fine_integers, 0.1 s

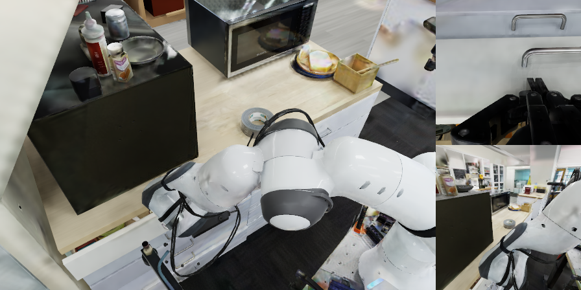R 602 199 -70, 46 -9 -88, 23 97 2, 1. Camera 85 558 935, 48 -48 -74, -71 -71 0
60230,19853,-6997,3165,26323,-455,57

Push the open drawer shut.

63110,19644,-7118,2721,26041,-822,0
